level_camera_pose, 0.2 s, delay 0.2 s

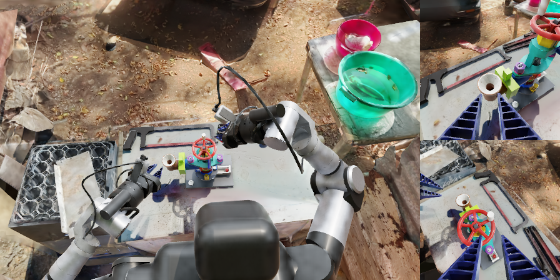R 15 836 437, -63 71 31, 44 0 90, 29. L -209 958 360, 39 50 78, 90 0 -45, 25. Camera 1204, -1 90 44, 100 2 0
R504709359437571531544500590029 L448740340539550578590500455025

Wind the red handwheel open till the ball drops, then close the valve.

done
